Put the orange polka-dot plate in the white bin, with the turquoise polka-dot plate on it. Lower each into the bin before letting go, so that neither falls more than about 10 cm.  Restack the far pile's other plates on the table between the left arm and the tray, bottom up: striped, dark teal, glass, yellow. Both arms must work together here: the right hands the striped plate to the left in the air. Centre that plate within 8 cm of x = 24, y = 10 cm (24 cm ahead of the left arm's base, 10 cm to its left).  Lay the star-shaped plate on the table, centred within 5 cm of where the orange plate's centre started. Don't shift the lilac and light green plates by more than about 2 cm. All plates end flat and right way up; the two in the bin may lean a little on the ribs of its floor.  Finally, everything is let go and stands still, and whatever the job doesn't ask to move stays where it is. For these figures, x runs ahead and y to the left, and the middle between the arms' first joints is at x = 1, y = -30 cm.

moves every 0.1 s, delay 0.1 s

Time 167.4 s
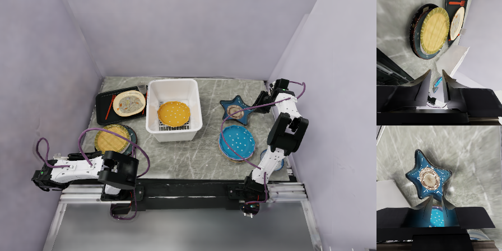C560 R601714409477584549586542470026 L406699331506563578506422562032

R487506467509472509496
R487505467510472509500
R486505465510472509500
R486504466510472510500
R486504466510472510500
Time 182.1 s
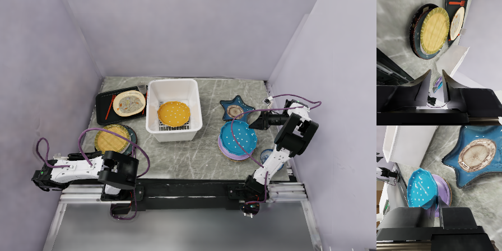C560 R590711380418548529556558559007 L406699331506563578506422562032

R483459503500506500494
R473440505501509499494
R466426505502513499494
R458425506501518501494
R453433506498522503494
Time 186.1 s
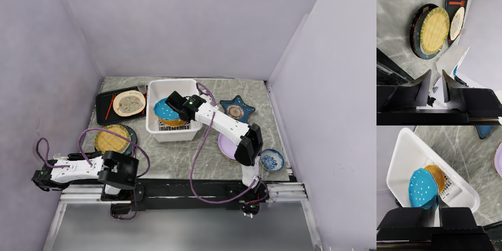C560 R507691386515574566568540439007 L406699331506563578506422562032

R503453532527512504494
R502452533528511505494
R501452533528511505494
R501455533527510505494
R501458530525509504494
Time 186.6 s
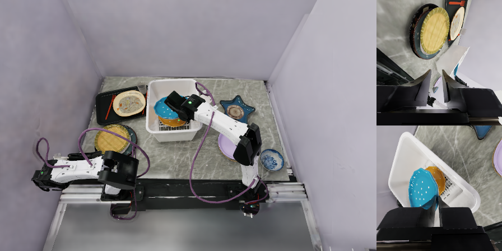C560 R507689386517572567566542438007 L406699331506563578506422562032

R502462528523508503494
R503467524520508502494
R504472520517507501494
R505477516514506501494
R505482512511505500494
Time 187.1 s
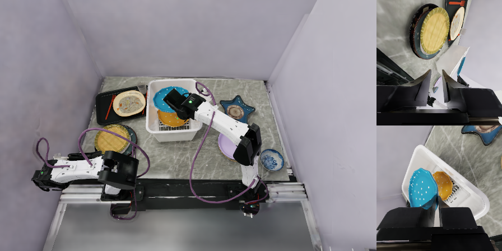C560 R506683391518564575562551441007 L406699331506563578506422562032

R505487508508503500494
R505491505506502499494
R505494502503501499494
R505498500
R504503498
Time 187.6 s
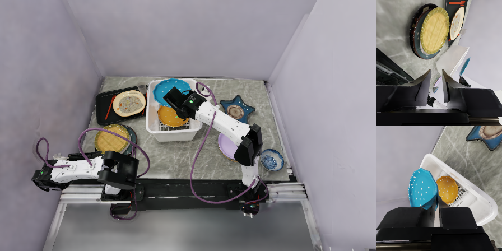C560 R507678394519556580559558444007 L406699331506563578506422562032

R502507498498500497494
R502509498497499497494
R501509498498499497494
R501509498498499497494
R501506499
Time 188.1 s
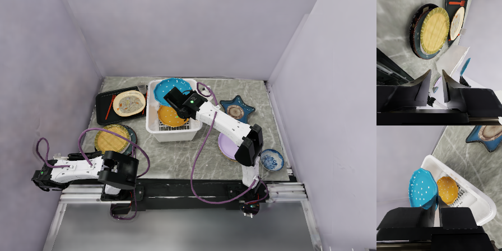C560 R508678394520556580560558444007 L406699331506563578506422562032

R499502500
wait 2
R499506501498501500494
R498511501496501500494
R498526502491502499494
R497540503486502499494
R494553504481503498494
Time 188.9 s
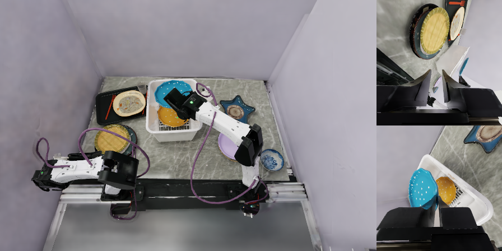C560 R508680394521557579561555443007 L406699331506563578506422562032

R494563505478503498494
R496551503481503499494
R498546500482502499494
R499540499484501499494
R497535500486501500494
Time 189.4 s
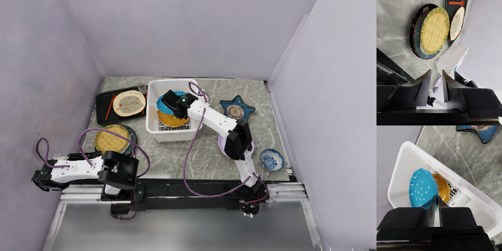C560 R507697396527568568563541434007 L406699331506563578506422562032

R498536501486502500494
R499532499487501499494
R500526498488501499494
R501519496490501500514
R501514496492501500500
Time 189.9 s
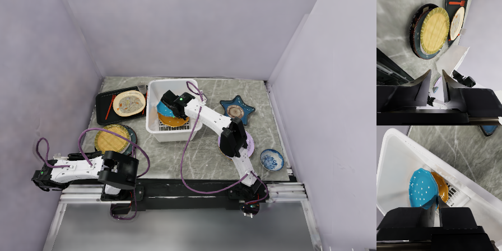C560 R506704397528573562562536431007 L406699331506563578506422562032

R502513495492501500500
R506520491490500497490
R508524489489500495489
R508524489488499495492
R508523489489499495500
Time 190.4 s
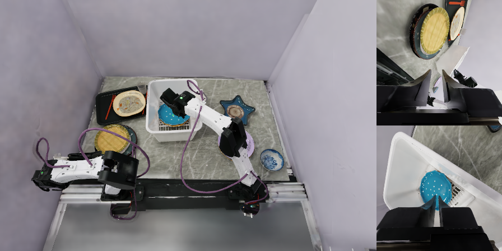C560 R504701399525572564559541431008 L406699331506563578506422562032

R507522489489499495500
R506520490491499495500
R504514491493499496509
R502506494496499498509
R501494497501499500516
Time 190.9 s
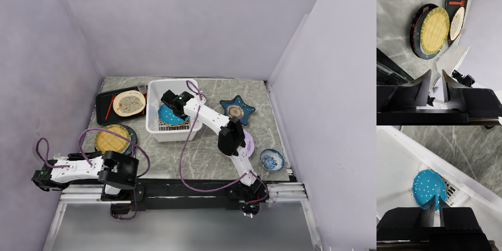C560 R506707397528577558561532427013 L406699331506563578506422562032

R500487498504499501510
R500473498509500503508
R501460496513500504500
R502442494519500506500
R502426494525500508500
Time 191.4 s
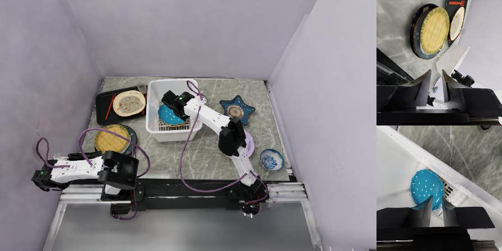C560 R507706395528577557561532428026 L406699331506563578506422562032

R500422495528501509500
R500426498529501509500
R501443501524502507500
R502458503520503505500
R501471505514503504500
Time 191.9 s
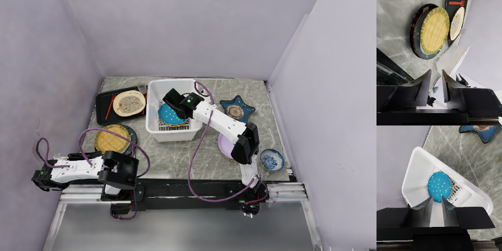C560 R507685392520564574559552438026 L406699331506563578506422562032

R501479504511502503500
R501482502509502502500
R502483502509502502500
R502483501508502502500
R501483501508501502500
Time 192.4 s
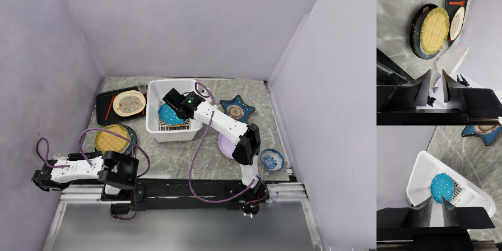C560 R507683393521561576558555440026 L406699331506563578506422562032

R501484500507501502500
R500487500505501502500
R500493501503501501500
hold
R500503501
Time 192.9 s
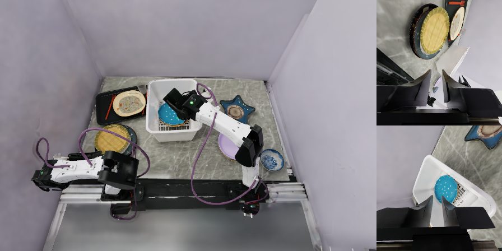C560 R507677393521556580556561444026 L406699331506563578506422562032

R499504500
R499504500
R500504500
R500504500
R500504500
R499504500
R500504500
R500504500
R499504500
R499503500
R499503500
R499503500
R499503500
R499503500
R499503500
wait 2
